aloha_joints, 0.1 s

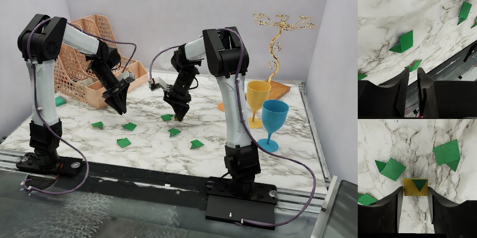R joints 34 117 88 -55 -22 -68, 312 -59 51, -14 37 -92, 97 22 -6, 39. L joints -13 103 68 -50 35 -8, 265 146 77, -8 -56 -83, -9 -82 56, 15. Camera -641 -243 687, 81 16 -56, 19 -98 0
[-0.229, 1.797, 1.180, -0.878, 0.602, -0.138, 0.17, 0.587, 2.044, 1.533, -0.958, -0.380, -1.185, 0.44]

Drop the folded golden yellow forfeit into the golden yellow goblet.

[-0.286, 1.967, 1.470, -1.289, 0.418, 0.349, 0.42, 0.492, 1.878, 1.696, -1.255, -0.428, -1.135, 0.39]
